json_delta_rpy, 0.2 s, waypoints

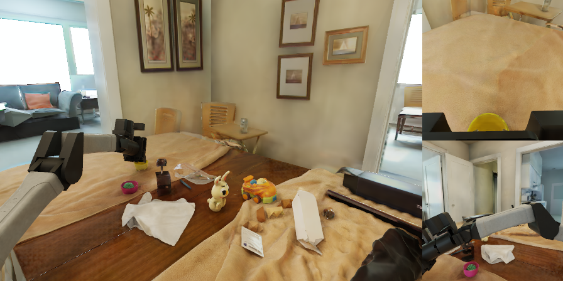R 539 476 48, 68 59 -44, 66 -75 1, 33. Camera 126 -466 437, 63 72 -29, 76 -65 0

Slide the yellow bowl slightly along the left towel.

{"arm": {"position": {"x": -1.9, "y": 0.2, "z": 13.5}, "rotation": {"roll": 0.4, "pitch": -0.2, "yaw": 0.0}}}
